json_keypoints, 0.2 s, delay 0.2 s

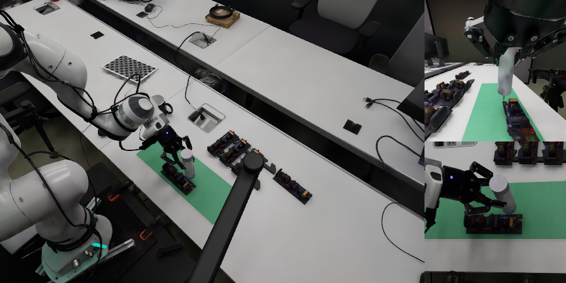R 410 -53 165, -1 -82 -57, -100 1 -1, 42. Camera 145 -435 977, 41 39 -82, 69 -73 0
{"arm": {"points": [411.3, 45.3, 233.4, 441.3, -53.8, 165.3, 379.5, -52.9, 165.0]}}

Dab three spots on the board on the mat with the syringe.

{"arm": {"points": [406.2, 43.2, 226.4, 416.9, -56.1, 159.0, 395.6, -56.3, 159.3]}}
